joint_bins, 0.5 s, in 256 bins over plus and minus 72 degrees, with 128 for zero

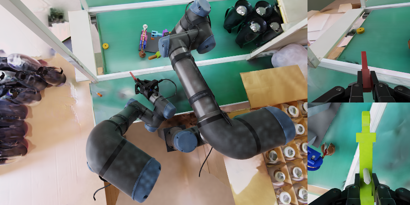R joints -83 -96 -99 -75 109 78, 523 -216 239, -3 32 -95, -95 -30 -7, 18. L joints -134 -111 -132 1 149 -45, 408 -33 132, 77 44 -46, 39 -90 -22, 13. Camera 140 -14 994, 13 -11 -99, -18 -98 8

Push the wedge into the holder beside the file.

129 126 130 125 124 132 0 111 130 159 81 131 117 0
